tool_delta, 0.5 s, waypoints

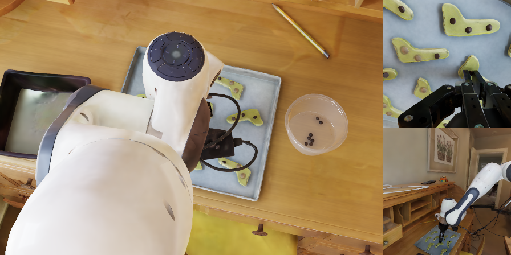R -30 814 322, -3 99 14, -98 0 -18, 5. Camera 843, 0 93 36, 100 0 0

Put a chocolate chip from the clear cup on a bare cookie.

R498499497500500500512
